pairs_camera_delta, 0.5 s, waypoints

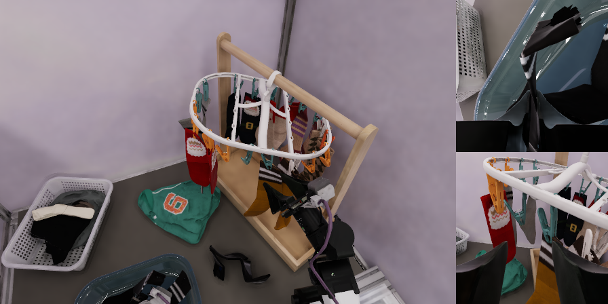R 123 74 739, -51 -82 28, 84 -40 36, 50. L -269 425 855, -3 -39 92, 73 62 29, 4. Camera 1013, -1 -67 -74

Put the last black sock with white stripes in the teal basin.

R: position x=+0 y=+0 z=+0 grip=+1 | L: position x=+29 y=+6 z=+16 rotation rx=-7.4 ry=-3.8 rz=+7.2 grip=-4
